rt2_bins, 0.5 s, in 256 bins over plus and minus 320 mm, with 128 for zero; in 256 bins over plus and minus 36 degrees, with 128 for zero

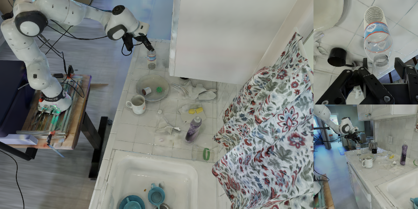R 607 269 396, 46 20 -87, -40 91 0, 54. Camera 683 -743 1308, -2 53 -84, 100 4 0

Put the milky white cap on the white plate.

0 126 127 131 128 128 128 98
